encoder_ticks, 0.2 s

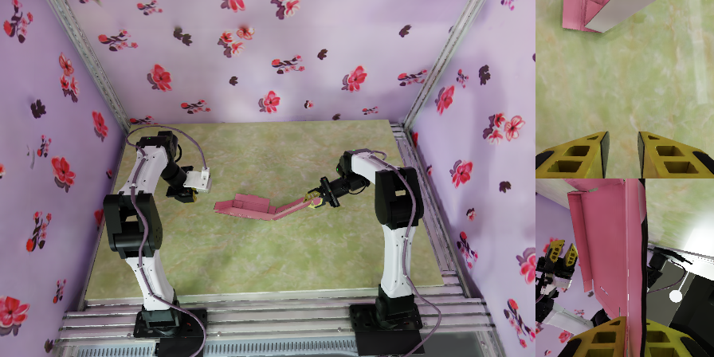R joints 7 128 91 -82 -71 32, 327 -100 118, -29 92 -28, -81 -39 -44, 2. L joints 1 111 94 -75 20 100, 359 256 124, -3 -34 -94, -99 14 -1, 21. Camera -150 43 986, 55 -2 -84, -3 -100 1
2133,3506,3078,1118,1240,2416,2,2064,3306,3114,1192,2277,3190,21

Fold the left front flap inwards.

2133,3529,3078,1010,1204,2396,0,2064,3306,3114,1192,2277,3190,22
